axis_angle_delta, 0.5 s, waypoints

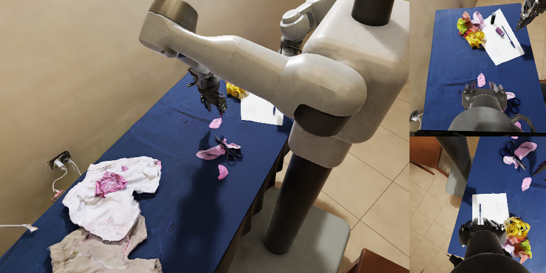R 224 -302 84, 0 -1 -100, 94 33 -1, 20. L 392 -81 70, -1 -26 -97, -100 4 0, 55. Camera -29 694 935, 34 -56 -75, -85 -52 0

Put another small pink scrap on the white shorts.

right position: 0.1 0.0 0.0; rotation: -0.07 -1.00 -0.06 0.1; gripper: 2.2
left position: 0.2 -0.1 -6.0; rotation: 0.13 0.09 0.99 2.6
